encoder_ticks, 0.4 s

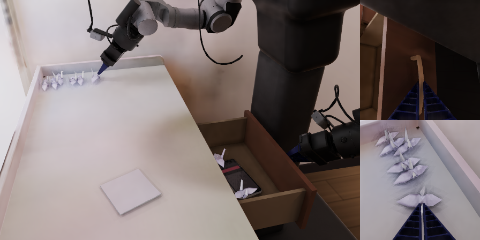R joints -20 -22 2 -91 0 64 -55, 501 -369 36, 64 -28 -71, -40 -92 0, 5. L joints 51 30 -25 -91 -32 -31 133, 7 147 -70, 55 -57 -61, -74 0 -67, 9. Camera 478 771 516, -21 -82 -53, -97 24 0
1816,1796,2068,1009,2053,2776,1426,5,2634,2387,1765,1012,1684,1691,3560,9

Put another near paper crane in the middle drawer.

1817,1793,2066,1004,2050,2779,1425,4,2634,2387,1765,1012,1684,1691,3560,0
